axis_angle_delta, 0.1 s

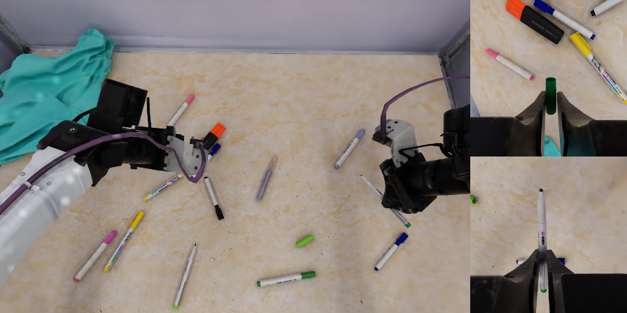R 322 -312 106, 19 35 -92, 59 -79 -18, 9. L 424 134 111, 29 -44 -85, -92 11 -38, 11. Camera 163 -17 747, 36 1 -93, 1 -100 -1

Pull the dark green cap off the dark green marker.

right position: 1.3 -1.8 -0.1; rotation: -0.67 -0.70 -0.25 2.3; gripper: 0.0
left position: -1.1 3.3 -3.3; rotation: 0.05 0.98 0.21 16.9; gripper: 0.0
